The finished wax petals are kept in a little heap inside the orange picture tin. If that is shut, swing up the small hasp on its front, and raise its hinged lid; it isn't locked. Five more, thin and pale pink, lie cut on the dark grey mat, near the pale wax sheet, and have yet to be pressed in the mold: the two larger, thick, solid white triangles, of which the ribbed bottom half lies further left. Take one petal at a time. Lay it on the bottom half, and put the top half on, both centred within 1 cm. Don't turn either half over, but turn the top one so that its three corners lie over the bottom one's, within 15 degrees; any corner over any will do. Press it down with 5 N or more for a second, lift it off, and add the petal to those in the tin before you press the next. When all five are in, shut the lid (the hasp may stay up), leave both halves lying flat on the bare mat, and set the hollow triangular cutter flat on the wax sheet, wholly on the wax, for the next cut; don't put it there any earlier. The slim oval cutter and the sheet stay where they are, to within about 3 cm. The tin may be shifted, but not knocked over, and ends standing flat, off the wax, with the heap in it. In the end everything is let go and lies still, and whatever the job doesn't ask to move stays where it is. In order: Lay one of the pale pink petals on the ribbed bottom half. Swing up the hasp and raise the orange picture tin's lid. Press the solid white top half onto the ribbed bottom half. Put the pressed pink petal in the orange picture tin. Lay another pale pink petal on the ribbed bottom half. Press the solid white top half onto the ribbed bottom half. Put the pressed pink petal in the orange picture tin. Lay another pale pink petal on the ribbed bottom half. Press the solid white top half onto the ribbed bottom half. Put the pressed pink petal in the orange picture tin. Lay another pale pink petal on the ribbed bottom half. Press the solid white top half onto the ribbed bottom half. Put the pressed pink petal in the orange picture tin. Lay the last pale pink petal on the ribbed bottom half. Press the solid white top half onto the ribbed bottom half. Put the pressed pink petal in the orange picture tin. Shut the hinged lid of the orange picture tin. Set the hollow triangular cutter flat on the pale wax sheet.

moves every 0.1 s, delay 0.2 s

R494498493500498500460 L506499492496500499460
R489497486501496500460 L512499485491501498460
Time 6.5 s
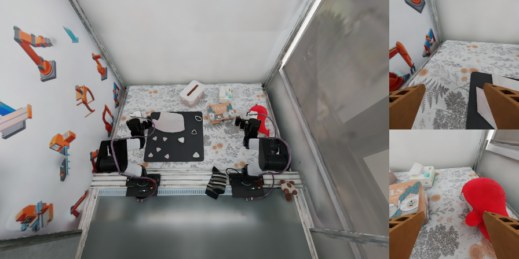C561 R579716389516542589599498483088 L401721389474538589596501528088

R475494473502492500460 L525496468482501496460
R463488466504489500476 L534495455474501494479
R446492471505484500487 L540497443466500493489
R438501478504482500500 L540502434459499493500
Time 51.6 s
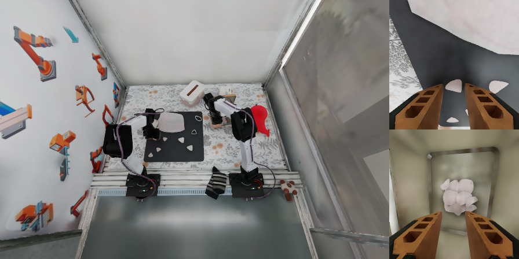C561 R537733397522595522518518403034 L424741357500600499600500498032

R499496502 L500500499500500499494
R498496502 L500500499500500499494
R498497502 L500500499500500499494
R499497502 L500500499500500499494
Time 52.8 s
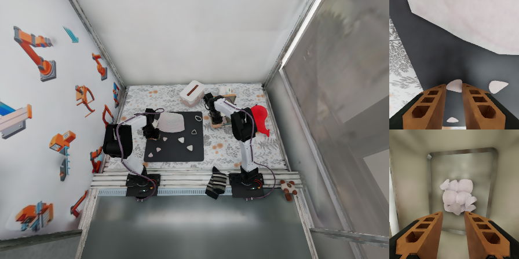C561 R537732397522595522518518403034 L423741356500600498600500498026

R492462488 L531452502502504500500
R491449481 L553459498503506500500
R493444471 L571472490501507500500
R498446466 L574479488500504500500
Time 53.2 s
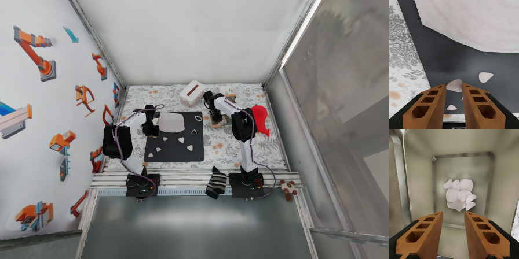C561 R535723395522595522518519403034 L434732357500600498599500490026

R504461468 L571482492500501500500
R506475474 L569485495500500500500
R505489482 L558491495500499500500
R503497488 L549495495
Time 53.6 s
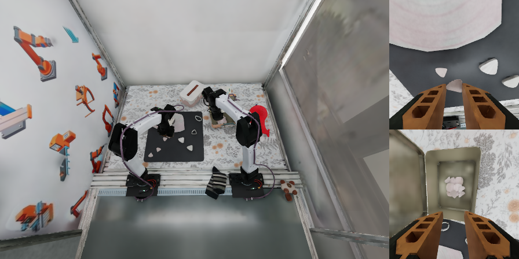C561 R534710389520595524518521404034 L454729355500600499598500480026

R501499492 L532498495500496500500
R500498493 L523499497500496500500
R500498494 L514496499501496499500
R500498494 L511493501502497499500
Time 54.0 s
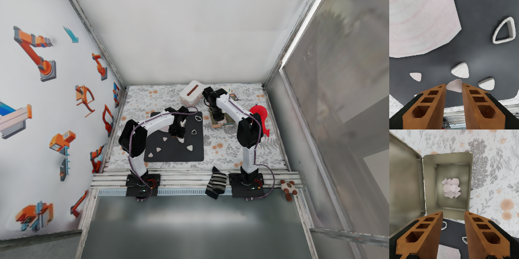C561 R535710388521595522518519403034 L466731353499600497598500479026

R501498495 L509490502502498498500
R502499496 L509490502502498498500
R502500498 L509490502502498498500
R501502499 L509490502502499498500
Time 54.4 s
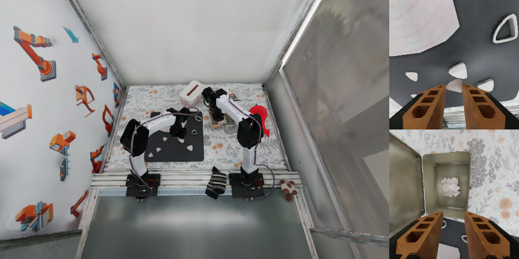C561 R535709386521595523517519403034 L467731353499600497598501481026

L507492501
L503495499
L500497498
L499498498
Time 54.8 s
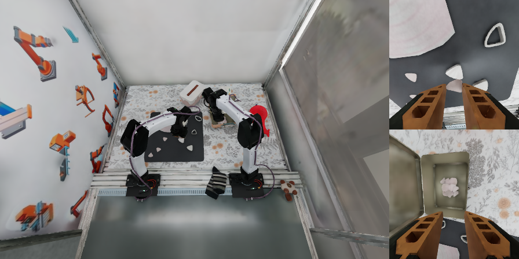C561 R535709386522595522517519403034 L469729354500600499598499481026

L500498499
L500498500
L501498500
L501498500
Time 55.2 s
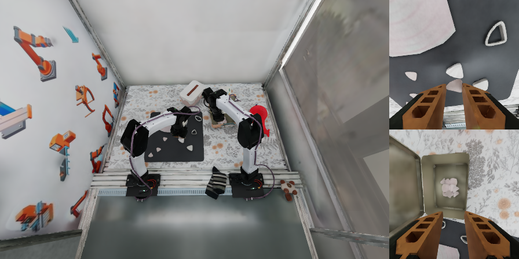C561 R535709386522595522517519403034 L468729353500600498598500482026

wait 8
L501508501501501500500
L502517501501502500500
L502521501
L501526501
L500526500
L500526500
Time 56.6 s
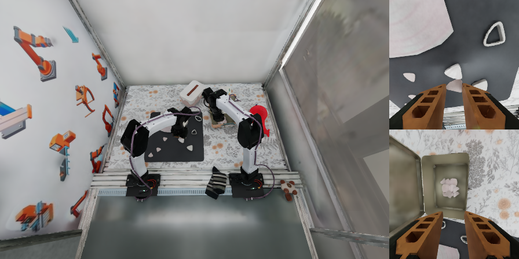C561 R535709386522595522517519403034 L469731354501600499598499481026

L500525500
L499524500
L499523499
L499522499498502502500
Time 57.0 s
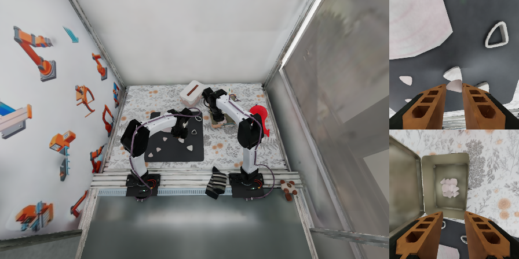C561 R535709386522595522517519403034 L470733354502600501598498481026

L498521498498502502500
L498520497498502502500
L498519497498502502500
L497519497498502502500
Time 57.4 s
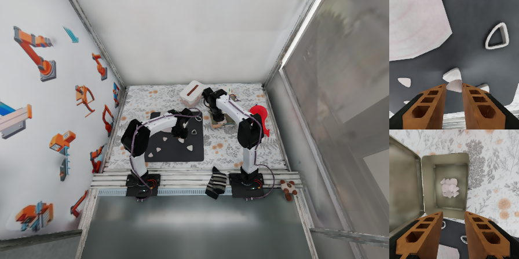C561 R535709386522595522517519403034 L470733354502600501598498481026

L498516498498502502500
L499509500
L500503501
hold
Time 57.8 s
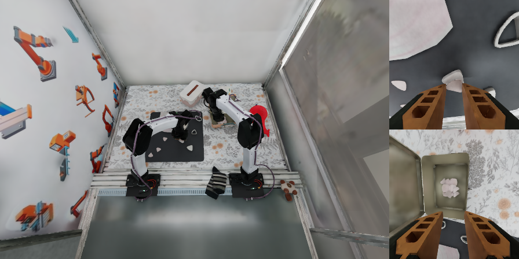C561 R535709386522595522517519403034 L469738353500600499598500480026

hold
hold
hold
L499499500500499500523
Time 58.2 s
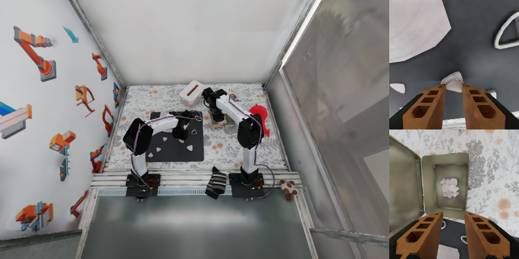C561 R535709386522595522517519403034 L469738354500600499598500479026

L499499500500499500523
L500489499500499500514
L500480499
L514475486500491500500
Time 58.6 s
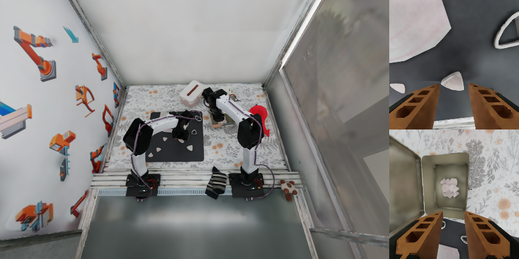C561 R535709386522595523517519403034 L469738354500600499598500479048

L529470474500482500500
L539477467501478499500
L538485466501475499500
L523496477501478499500
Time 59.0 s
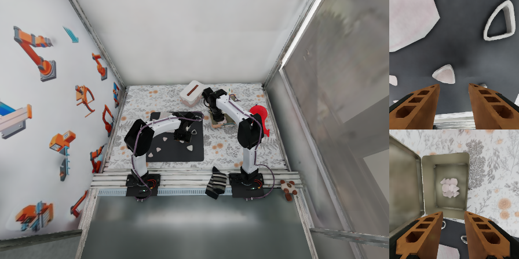C561 R535709386522595523517519403034 L477735347499600498599500485048

L514502487501482499500
L506505496501487499500
L503508500500491500500
L502506501500493500500
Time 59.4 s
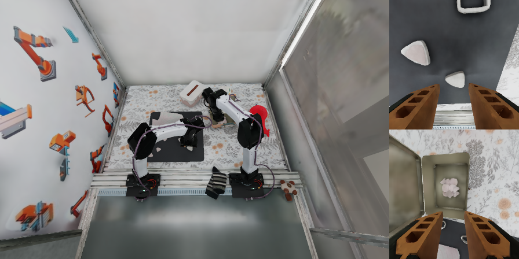C561 R535709386522595523517519403034 L484736340500600499600500499048

L502504502500495500500
L501502501500496500500
L501502501500496500500
L501502501500496500500
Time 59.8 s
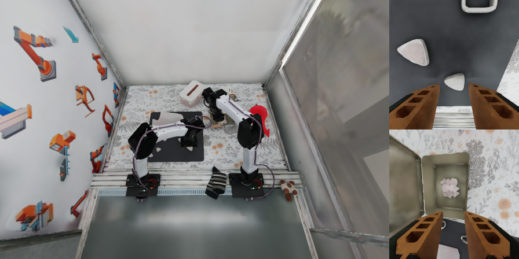C561 R535709386522595523517519403034 L484737340500600499600500501048

L500502501500496500500
hold
hold
hold
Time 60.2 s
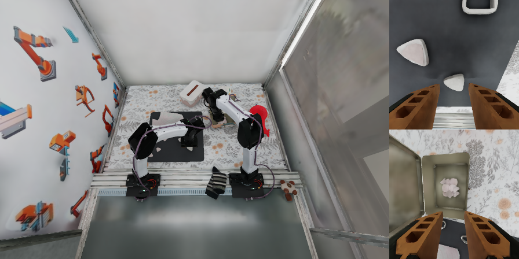C561 R535709386522595523517519403034 L484737340500600499600500504048

hold
hold
hold
L500502500
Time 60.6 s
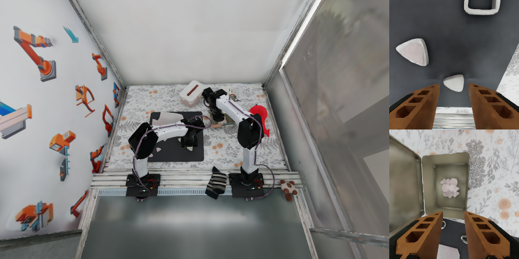C561 R535709386522595523517519403034 L484738340500600499600500505048

L499504501500501500500
L500506501
L500507501
L501506501
L501505501
L501502501
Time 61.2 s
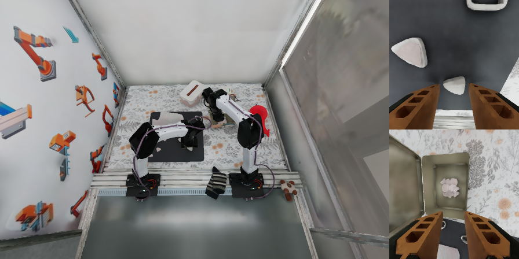C561 R535709386522595523517519403034 L484740340500600499600500505048

hold
hold
hold
hold
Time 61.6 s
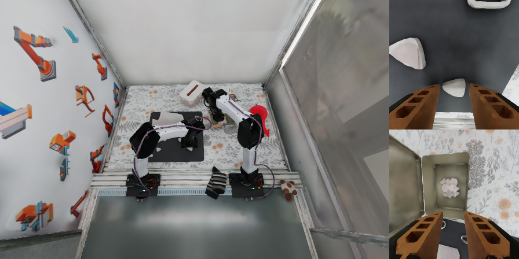C561 R535709386522595523517519403034 L484740340500600499600500505048

L500500500500502500494
L500500500500502500494
L500500500500502500488
L500500500500501500488
L500500500500501500488
L500500500500501500488
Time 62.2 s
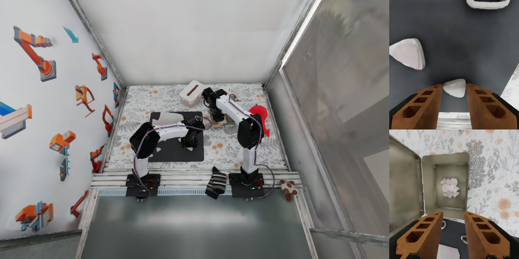C561 R535709386522595523517519403034 L484740340500600499600500504037

L500500500500501500494
L500500500500500500494
L500491500500500500494
L500482500500500500504
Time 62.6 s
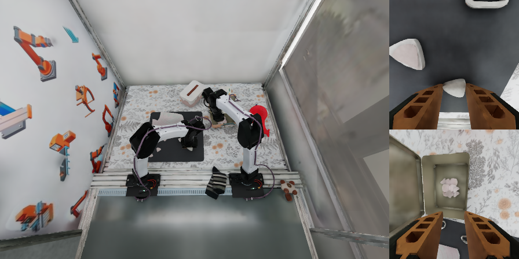C561 R535709386522595523517519403034 L484740340500600499600500503037

L498467502
L496453504
L483451519
L467454531
L458467534
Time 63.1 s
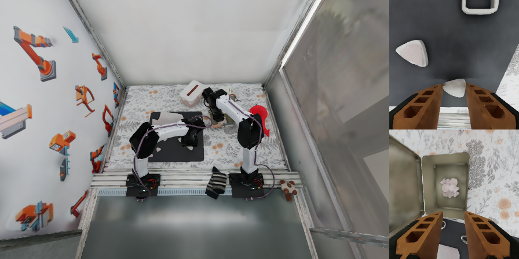C561 R535709386522595523517519403034 L483733344500600499600500503037

L460478530
L474484519
L485487513501503499500
L493487506501503499500
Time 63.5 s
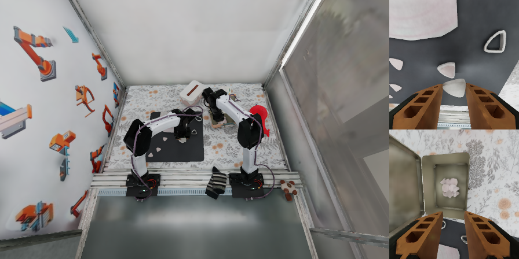C561 R535709386522595523517519403034 L472731354499600498600501506037

L496486503
L498487502
L498487502
L498486502
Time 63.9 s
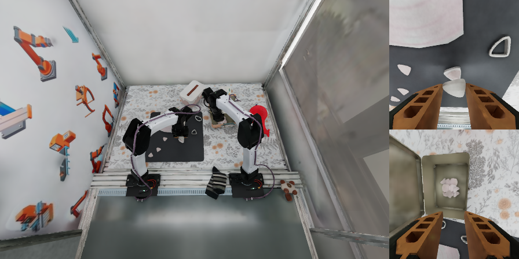C561 R535709386522595523517519403034 L471731354499600498600501503037

L498486502
L499487502
L500488501
L500491500
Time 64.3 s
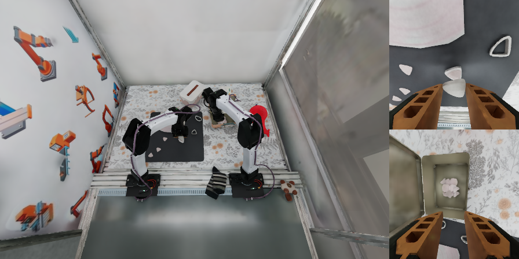C561 R535709386522595523517519403034 L470729355499600498600501503037

L500495500
hold
hold
hold
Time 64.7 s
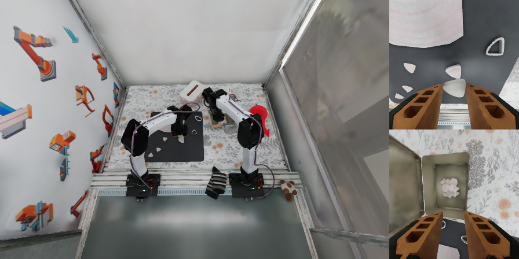C561 R535709386522595523517519403034 L470727355500600499600500503037

hold
L500510501500498500500
L499519502500496500500
L498525502500496500500
L499531501500497500500
L500530500
L501528501
L501526501
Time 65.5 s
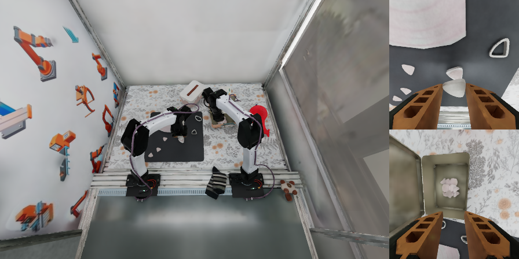C561 R535709386522595523517519403034 L469730355500600499600500504037

L501525500
L500523499
L499521498498498501500
L499521498498498501500
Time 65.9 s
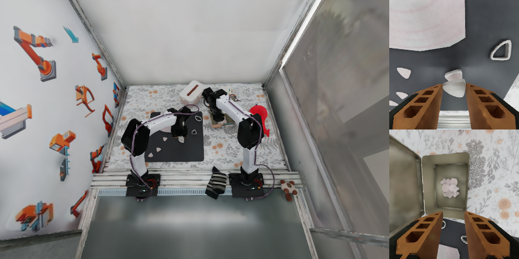C561 R535709386522595523517519403034 L470732356501600500600499504037

L499520497498498501500
L499516498498498501500
L500509500
L501503501
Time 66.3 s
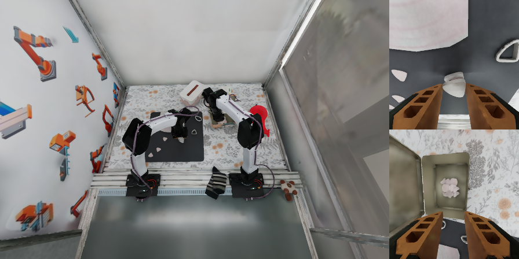C561 R535709386522595523517519403034 L469737355500600499600500505037

hold
hold
hold
L499502499
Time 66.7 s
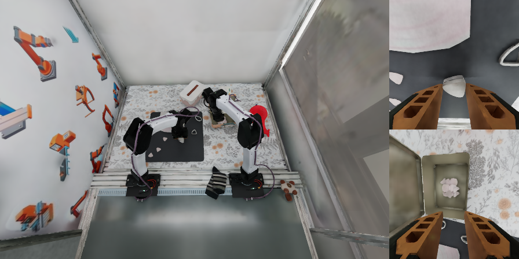C561 R535709386522595523517519403034 L470737356501600499600499506037

L499505498
L497512496498500502500
L495518493497500503500
L495518493497500503500
L494517492496500503500
L494517492496500503500
L494517492496500503500
L494517492496500504500
L494517492496500504500
L494517492496500503500
L495517491496500503500
L495517491496500503500
L494517491496500503500
L494517491496500503500
L494517491496500503500
L494517492496500503500
L494517492496500504500
L494517492496500504500
L494517492496500503500
L497506494497500502500
L499496497499500501500
L499486498
L499477498
L501469497
L503463495
L513469482
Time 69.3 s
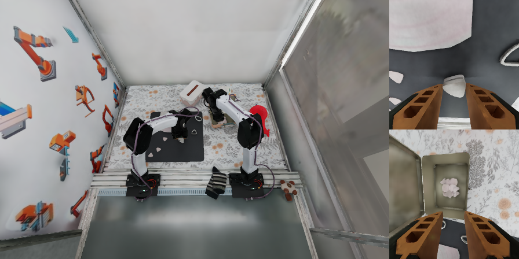C561 R535709386522595523517519403034 L469736355500600498600500507037

L521477467
L529484455
L530490450
L520502460
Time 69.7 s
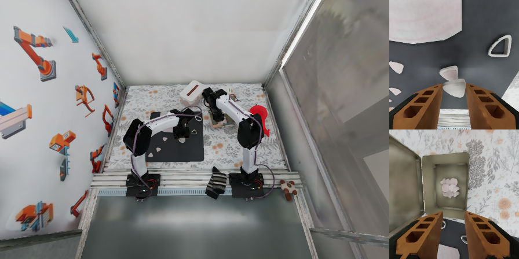C561 R535709386522595523517519403034 L477732347500600499600500505037

L513510472
L508512487502497498500
L507512496503498497500
L508509500503500497500
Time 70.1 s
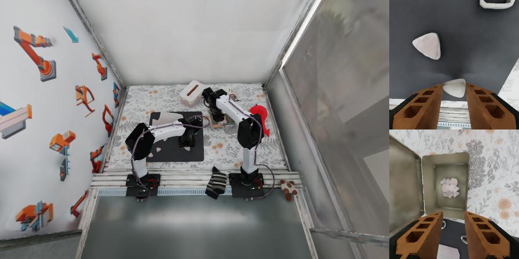C561 R535709386522595523517519403034 L480736338497600497600503507037

L508507501502501497500
L506504500
L505502498
L503501497
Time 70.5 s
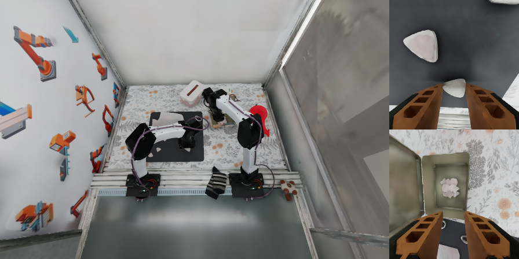C561 R535709386522595523517519403034 L481739339500600499600500508037

L503500497
L502500497
L502500496
L502500497
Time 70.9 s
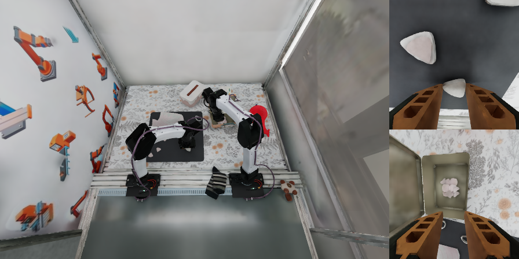C561 R535709386522595523517519403034 L481739339501600499600499508037

L502500497
hold
hold
hold
hold
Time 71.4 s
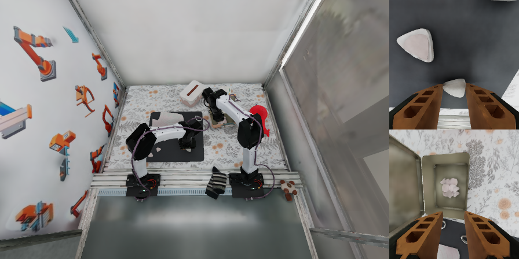C561 R535709386522595523517519403034 L482739338501600499600500507037

R492500496499496501500 L500500500500500501514
R483500492498491501500 L500499500500500501508
R463501484495480503500 L499488500
R447502476492471504500 L498477500
R434505470489463505500 L475472496500493500500
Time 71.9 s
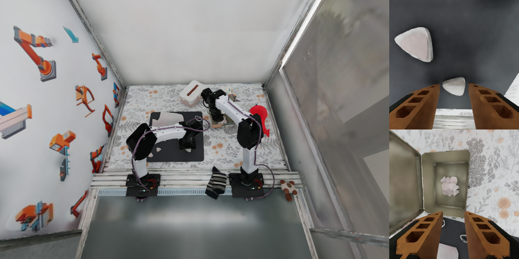C561 R529710384519595523527517405034 L482739338500600499600500507046

R428506469487460505500 L453469493501486499500
R426507469486458505500 L429474488501479499500
R427509467486457504500 L415482486500475501500
R431514464485457503500 L413490484499474502500
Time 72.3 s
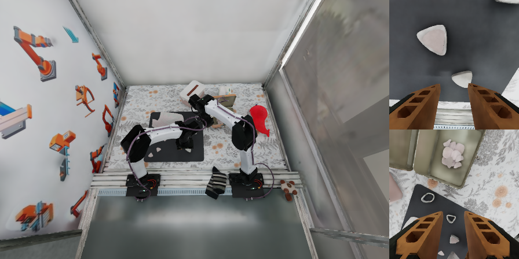C561 R508713377509598519557510419034 L472734336502600500599498516046

R433518463485458503500 L415492483499475502500
R436521464485459503500 L416492483500476501500
R438523465485460502500 L417493483500477501500
R452525471487467502500 L429503483499484501500
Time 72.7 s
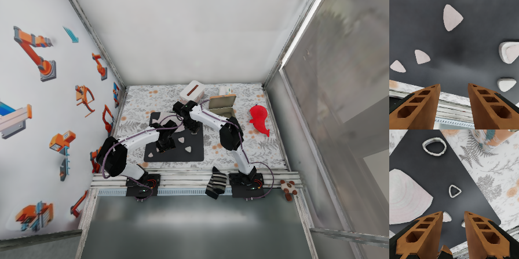C561 R481722367501600507588503453034 L442732333502600501587498549046

R465528476489474501500 L441513483498490502500
R485525483492484500500 L462520486497498502500
R493520492495491501500 L477521492
R495512496497495503500 L490516502503505500500
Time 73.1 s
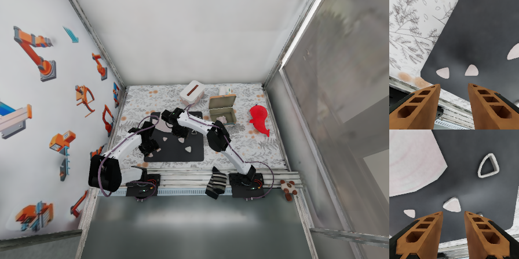C561 R470733361501600498597498475034 L424736328501600496577502564046

R495511497498496503500 L495513506504504500500
R494506498499497504500 L497507508504503500500
R493502499499498504500 L497503507504502500500
R494499499499498504500 L497500506504501500500
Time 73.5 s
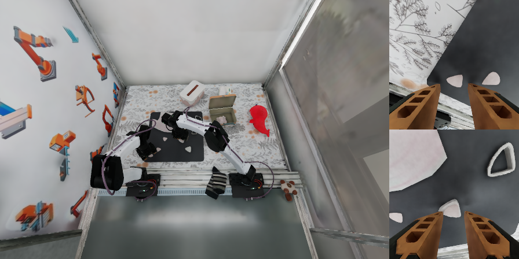C561 R471737360502600497597497477034 L423740328501600497579501562046

R494497499499498503500 L497500504503501500500
R494497499499499503500 L497500503
R494497499499499503500 L497500502
R495497499499499503500 L498499502
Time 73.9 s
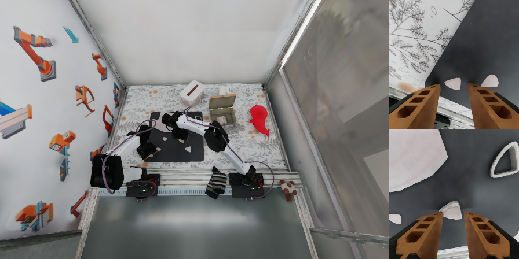C561 R470737360502600497597498478034 L423740328501600498579501561046

R496497499 L499499502
R497497500 L499498502
R498497500 L499499501
R499497500
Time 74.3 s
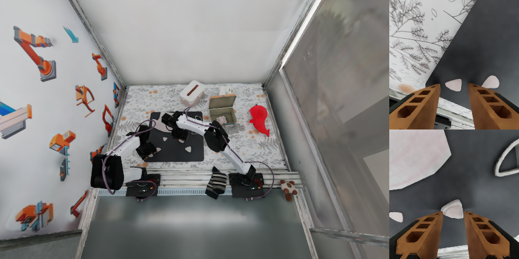C561 R469737360500600495598499479034 L423740329501600499579500561046

R499497501
R499497501
R499497501
R499497501
R499497501
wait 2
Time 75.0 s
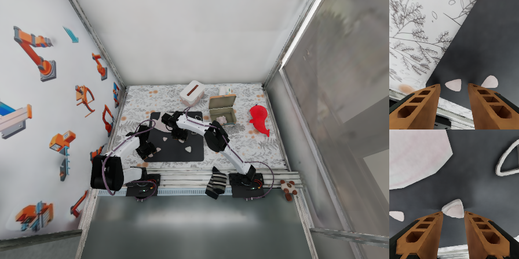C561 R469737360499600496598500479034 L423740329501600500580499561046

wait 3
R502501499500498500500
R502503499500497500500
R502504499500497500500
R502506499
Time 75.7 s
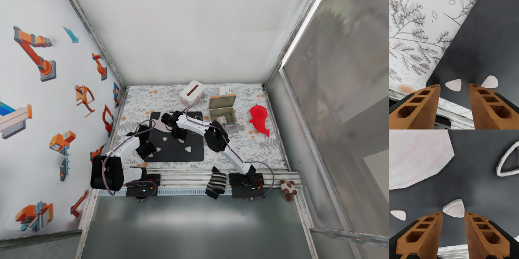C561 R469736360499600496598500480034 L423740329501600500580499561046

R502506499
R502505499
R502504499
R502504499
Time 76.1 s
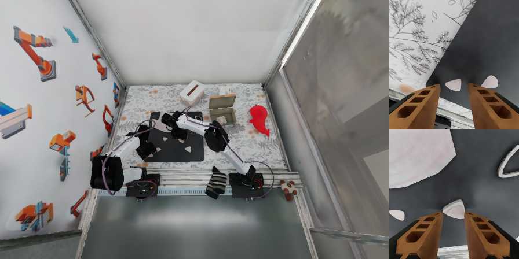C561 R469737360498600496598501481034 L423740329501600500580499561046

R502504499
R502502499
R502501499
R502501499
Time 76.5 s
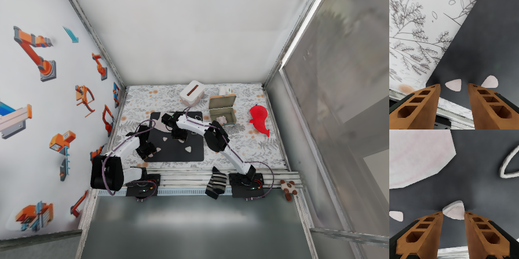C561 R469738360498600496598501481034 L423740329501600500580499561046

hold
hold
hold
hold
